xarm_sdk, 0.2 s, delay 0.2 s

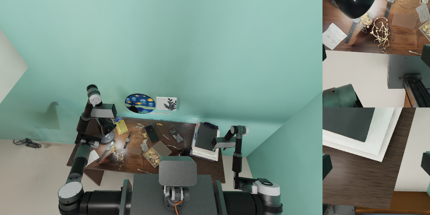R 407 -400 132, 0 0 -100, 6 -100 0, 73. L 460 381 401, -1 -1 -100, -3 -100 1, 82. Camera -102 60 1281, 62 -2 -79, 0 -100 3
right.set_servo_cartesian([407.5, -400.1, 131.8, -180.0, -0.2, 3.3])
right.set_gripper_position(759)
left.set_servo_cartesian([459.8, 381.1, 400.9, 179.6, 0.5, -1.6])
left.set_gripper_position(848)

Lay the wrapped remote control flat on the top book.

right.set_servo_cartesian([465.9, -295.1, 139.4, -179.7, -0.2, 13.4])
right.set_gripper_position(745)
left.set_servo_cartesian([458.8, 382.8, 399.8, 179.6, 0.6, -1.9])
